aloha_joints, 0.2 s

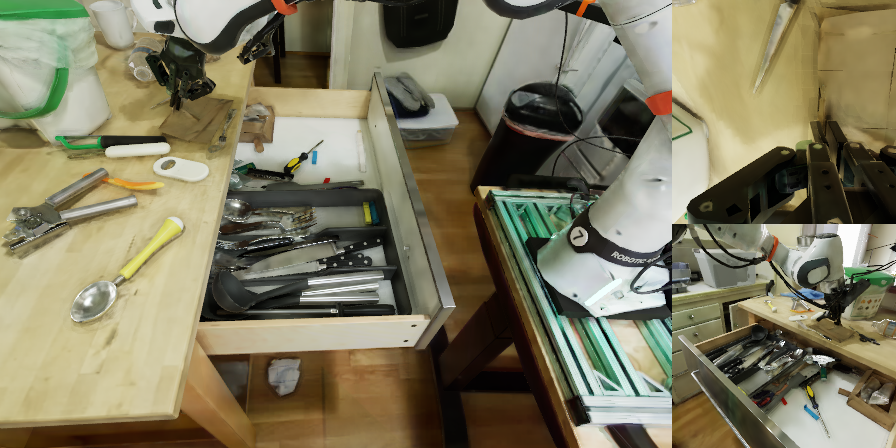R joints -24 52 5 -66 3 143 -108, 819 -295 37, 43 -6 -90, -90 9 -43, 9. Camera 498 364 425, -4 -65 -76, -100 -1 6
[-0.418, 0.912, 0.085, -1.152, 0.047, 2.499, -1.889, 0.10]

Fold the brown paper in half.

[-0.431, 0.929, 0.103, -1.142, 0.063, 2.534, -1.907, 0.01]
